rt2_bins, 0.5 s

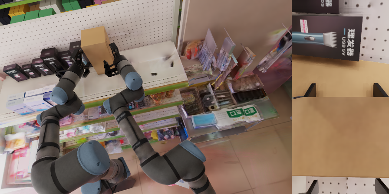R 676 490 159, 57 79 -23, 19 14 97, 88. L 584 613 161, 94 25 -22, 19 14 97, 88. Camera 190 -21 868, 37 26 -89, 43 -90 -9

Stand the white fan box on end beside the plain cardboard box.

0 115 108 128 123 135 130 0 109 115 128 124 134 132 0
